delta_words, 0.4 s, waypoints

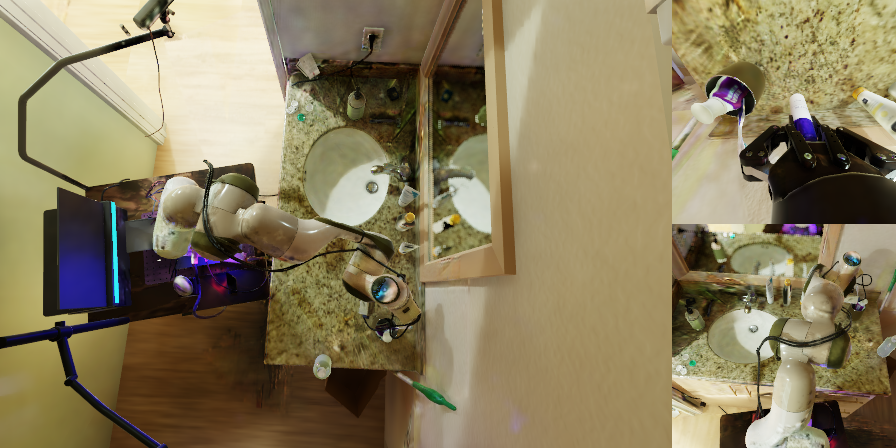R 224 1183 -20, 30 95 -6, 18 1 98, 35. Camera 1311, 0 98 19, 100 0 0

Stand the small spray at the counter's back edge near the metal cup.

R right 12 down 40 away 2 ccw 2 close 35
